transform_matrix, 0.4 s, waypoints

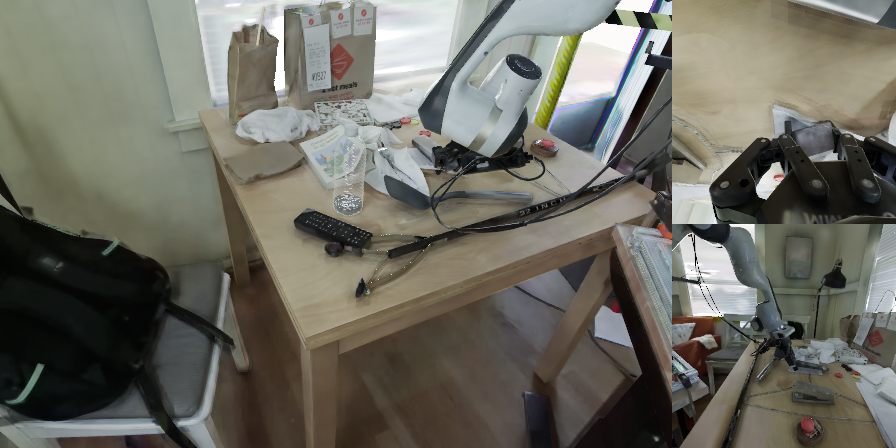R 420 -463 14, 23 -41 -88, 87 50 0, 44. Camera 476 466 557, 18 -75 -63, -97 -25 2
matrix: -0.439 0.868 0.233 0.420 0.767 0.497 -0.406 -0.463 -0.468 0.001 -0.884 0.014; gripper: 0.044

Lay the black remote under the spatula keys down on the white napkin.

matrix: -0.440 0.867 0.233 0.421 0.767 0.498 -0.405 -0.461 -0.468 0.001 -0.884 0.016; gripper: 0.060
